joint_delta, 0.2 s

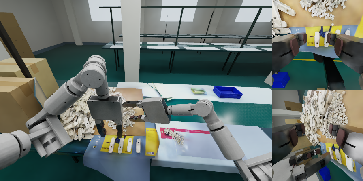R joints 142 -75 -117 -85 67 69 62, 609 56 120, 43 78 -46, -24 -40 -89, 101. L joints -147 -100 144 -96 -51 128 -77, 470 143 68, 3 0 -100, -8 -100 0, 86. Torso joints 172. Base. Camera 57 -1 662, 83 0 -55, 0 -100 0

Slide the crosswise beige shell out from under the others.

R500500500500500500500501 L495498498499498505497515
